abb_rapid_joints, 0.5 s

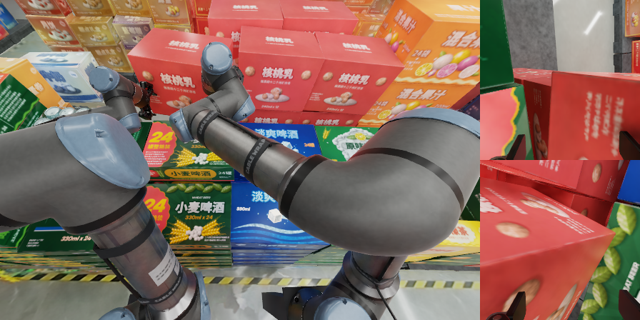R joints -52 -114 -85 -37 76 109, 732 70 1182, 58 15 -80, -78 -20 -60, 88. L joints -68 -118 -92 -26 73 -66, 789 340 1093, 60 -7 -80, 79 -10 60, 87. Camera 90 -10 1671, 56 -4 -83, -4 -100 2
T_ROB_R: MoveAbsJ [-51.9,-113.9,-84.7,-36.7,76.1,109.0], vmax, fine, tool0;
T_ROB_R: g_MoveTo 87.6;
T_ROB_L: MoveAbsJ [-68.2,-118.5,-92.0,-26.2,73.3,-66.5], vmax, fine, tool0;
T_ROB_L: g_MoveTo 87.4;

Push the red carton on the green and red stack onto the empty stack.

T_ROB_R: MoveAbsJ [-52.4,-114.8,-83.5,-37.0,76.3,108.6], vmax, fine, tool0;
T_ROB_L: MoveAbsJ [-68.5,-119.4,-90.5,-26.8,73.5,-66.8], vmax, fine, tool0;
T_ROB_L: g_MoveTo 87.6;
